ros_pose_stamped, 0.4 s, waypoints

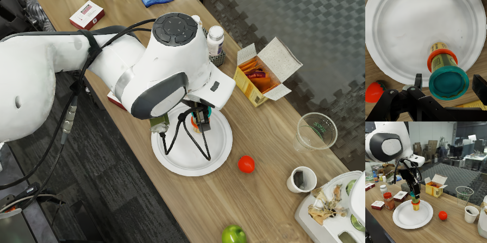R 682 36 108, 16 -6 -99, 36 93 0, 66. Camera 468 -210 833, 20 32 -93, 84 -54 0
pose: {position: {x: 0.6815, y: 0.0363, z: 0.1076}, orientation: {x: 0.182, y: 0.980, z: -0.017, w: 0.083}}
gripper: {position: 0.0655}

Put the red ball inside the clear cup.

pose: {position: {x: 0.6786, y: 0.0375, z: 0.1313}, orientation: {x: 0.185, y: 0.979, z: -0.017, w: 0.083}}
gripper: {position: 0.0723}
